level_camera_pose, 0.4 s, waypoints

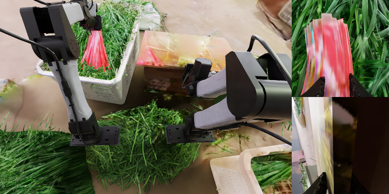R 230 502 425, 9 47 88, -6 88 -47, 26. L -285 448 690, -1 71 70, 100 -1 2, 25. Camera 840, 0 90 44, 100 0 0
R558626356509547588494588453026 L429612422499571570600499502025

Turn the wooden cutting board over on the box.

R558602363510522597497598478000 L429612422498571570600500502000
